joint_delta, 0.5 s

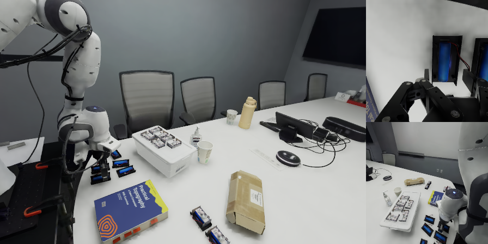R joints 18 47 4 -147 18 195 6, 332 119 24, -1 -1 -100, 6 100 -1, 60. Camera 293 -611 664, 47 76 -45, 87 -49 8

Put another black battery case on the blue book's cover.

R494518502512494509500499
